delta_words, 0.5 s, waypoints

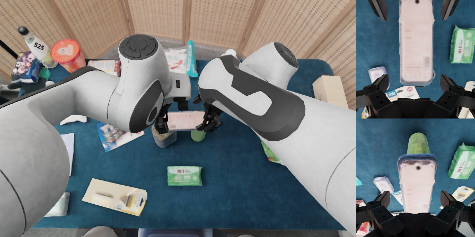R 62 640 276, -48 88 -3, 7 1 -100, 85. L -43 629 269, 8 100 2, 6 1 -100, 85. Camera 839, 0 92 38, 100 0 0

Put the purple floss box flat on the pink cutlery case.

R right 91 up 40 near 6 cw 2 tipright 11 L left 35 up 15 away 49 tipnear 1 ccw 5 tipleft 2 open 1
